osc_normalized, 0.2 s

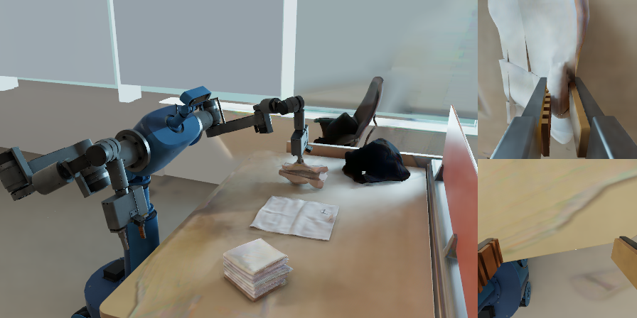R 425 -499 150, 21 0 -98, -2 -100 0, 68. L 607 425 140, -2 24 -97, 10 -97 -24, 10. Base. Camera 1264 -1398 844, -44 83 -34, 88 47 0

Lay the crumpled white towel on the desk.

[0.000, 0.000, 0.000, 0.000, 0.000, 0.000, -1.00, 0.112, -0.166, -0.253, 0.000, 0.000, 0.000, 1.00, 0.000, 0.000, 0.000]
